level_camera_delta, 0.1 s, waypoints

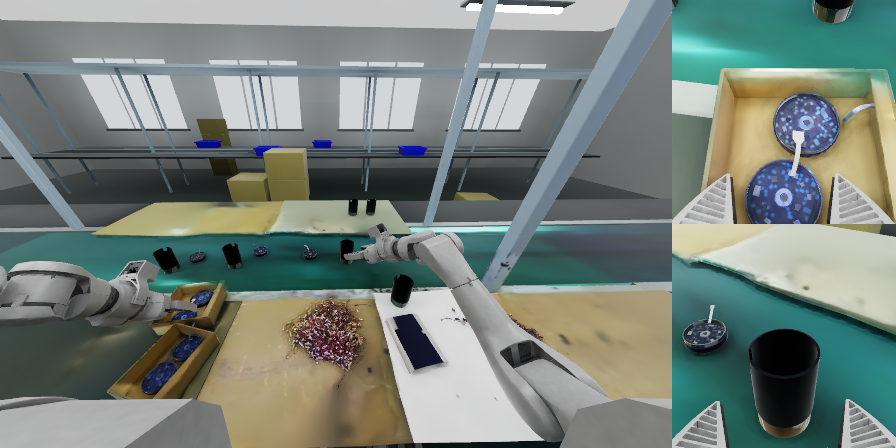R 84 504 641, -49 58 65, 80 1 60, 87. L -480 517 370, -9 85 51, 98 0 18, 71. Base. Camera 574, 0 49 87, 100 0 0

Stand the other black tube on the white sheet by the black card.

R494505508500500501502 L502479503499501500502 B499500500
